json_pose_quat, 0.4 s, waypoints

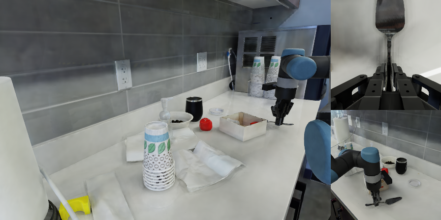R 411 -357 32, 4 -1 -100, -14 -99 0, 10. Camera 80 529 368, 75 -58 -31, -62 -78 -4
{"arm": {"position": [0.411, -0.357, 0.032], "rotation": [0.003, 0.997, -0.072, 0.022], "gripper": 0.010}}

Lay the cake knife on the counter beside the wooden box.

{"arm": {"position": [0.410, -0.357, 0.031], "gripper": 0.030}}
